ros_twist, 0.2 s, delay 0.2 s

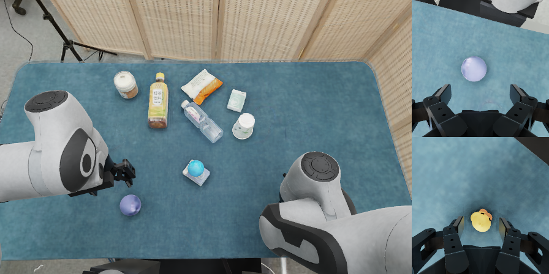R 293 -233 38, -11 -9 -99, -65 76 0, 51. L 280 260 139, -26 -9 -96, -35 94 1, 85. Camera 174 5 842, 37 3 -93, 10 -99 1

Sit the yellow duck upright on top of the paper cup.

right_twist: {linear: {x: 0.002, y: -0.003, z: -0.003}, angular: {x: 0.00, y: 0.00, z: 0.01}}
right_gripper: {position: 0.007}
left_twist: {linear: {x: 0.000, y: 0.000, z: 0.000}, angular: {x: 0.00, y: 0.00, z: 0.00}}
left_gripper: {position: 0.085}
